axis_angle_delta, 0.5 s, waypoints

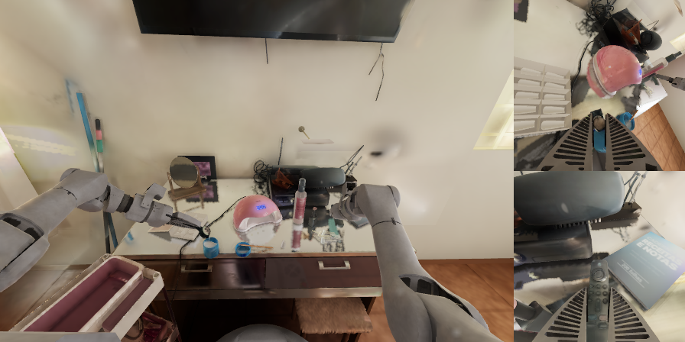R 487 -328 49, 70 -12 -70, -18 -98 -1, 35. L 374 258 90, 33 -70 -63, -33 -71 61, 20. Base. Camera -238 25 626, 89 0 -45, 0 -100 0

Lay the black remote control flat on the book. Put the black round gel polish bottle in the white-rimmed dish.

right position: 0.1 0.1 1.8; rotation: 0.59 -0.80 0.08 0.2; gripper: 2.4
left position: -0.1 0.2 1.8; rotation: 0.82 0.56 -0.14 0.2; gripper: 1.1
base: 0.0 0.0 0.0
